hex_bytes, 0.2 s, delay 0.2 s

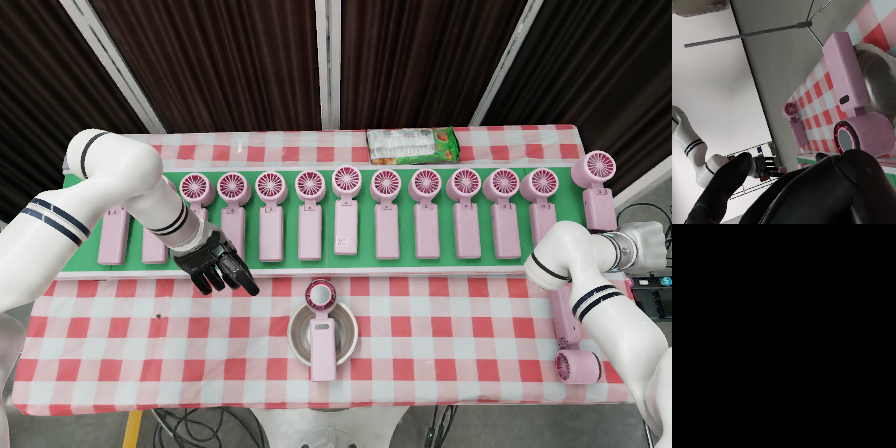R 492 762 285, -12 64 76, 99 5 11, 46, tips -31 95 116, -47 131 134, -42 84 79, -49 82 58, -69 84 49. L -131 686 159, 87 30 -40, -18 93 30, 46, tips 17 93 119, 37 130 140, 40 86 94, 46 86 65, 62 90 52. Camera 889, 0 93 37, 100 0 0

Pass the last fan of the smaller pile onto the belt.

71B80E8AF800800800C278008008008008008008008008008008008008008008008008008008008008007E9800800800800800800800800800800800800800800800
